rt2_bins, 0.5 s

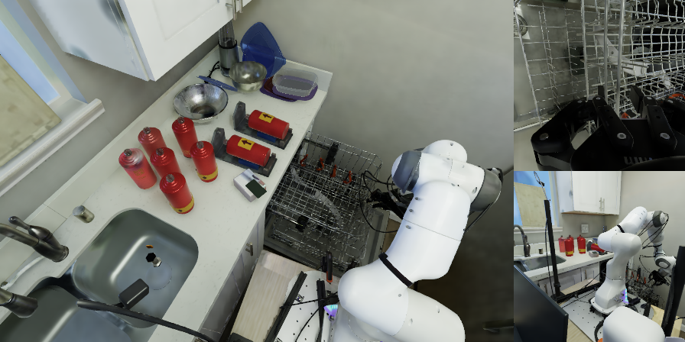R 2 -567 -240, 50 1 -87, 87 -2 50, 40. Camera 249 197 878, 25 -50 -83, -89 -45 0

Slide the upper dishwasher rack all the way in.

0 128 128 128 128 128 128 138
